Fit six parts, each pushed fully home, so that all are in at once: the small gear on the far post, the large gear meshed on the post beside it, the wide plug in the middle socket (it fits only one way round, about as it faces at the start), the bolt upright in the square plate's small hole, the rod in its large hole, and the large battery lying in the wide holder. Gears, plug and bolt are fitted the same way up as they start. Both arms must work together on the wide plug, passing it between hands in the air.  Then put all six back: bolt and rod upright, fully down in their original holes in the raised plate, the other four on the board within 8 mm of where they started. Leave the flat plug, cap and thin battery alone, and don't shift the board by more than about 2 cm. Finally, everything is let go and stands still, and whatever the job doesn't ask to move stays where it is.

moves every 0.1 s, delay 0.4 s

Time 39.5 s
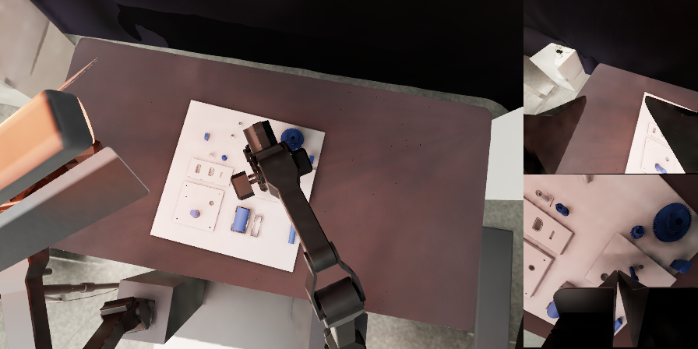C580 R501728290495599509590501543002 L408668298485564575598500520086

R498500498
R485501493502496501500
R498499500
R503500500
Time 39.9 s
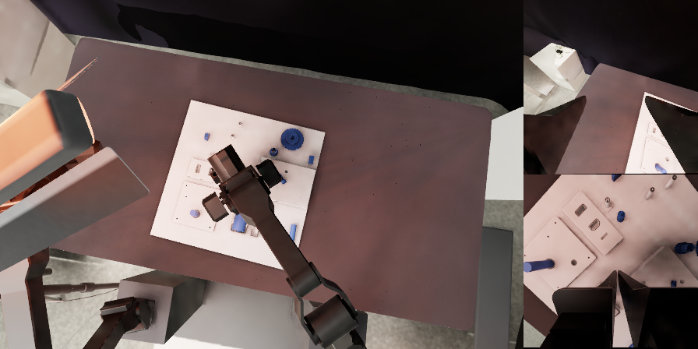C580 R488728284489598516584501554002 L408668298485564575598500520086

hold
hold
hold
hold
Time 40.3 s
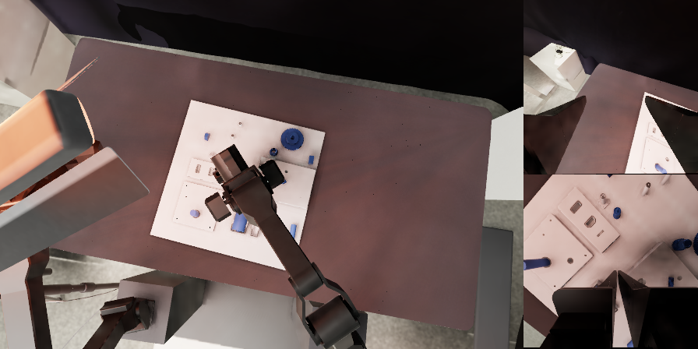C580 R486728283488598516583501556002 L408668298485564575598500520086

R501495501
R503491502500501500500
R504492503500511504512
R505496503499521508512
R508500505497534513516
R511501507496541517508
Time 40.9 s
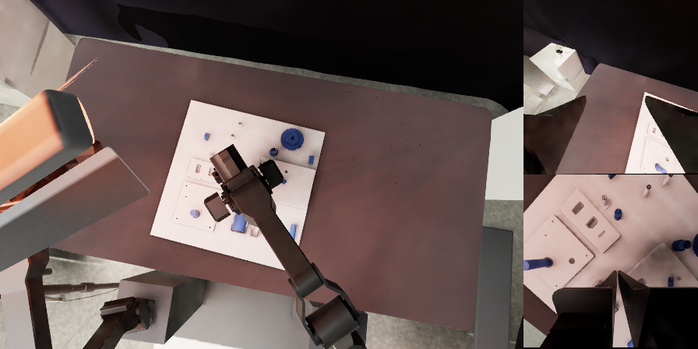C580 R486727283487598516583501555002 L408668298485564575598500520086

R513501507495544519505
R513501506495544520500
R513501506494543520500
R514501506494541520500
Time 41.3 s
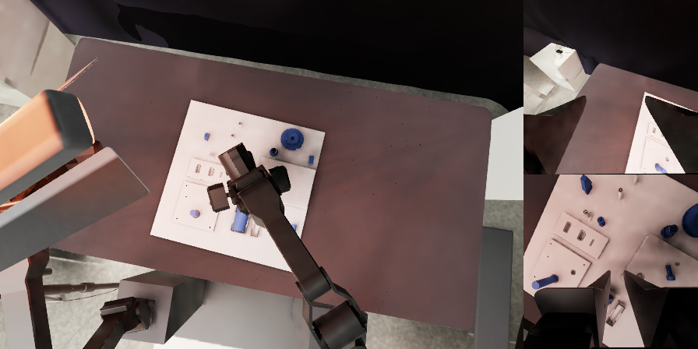C580 R489725286482596520596513524023 L408668298485564575598500520086

R514500505493541521500
R514500505492543522500
R513500504491542523500
R514500503491540524500
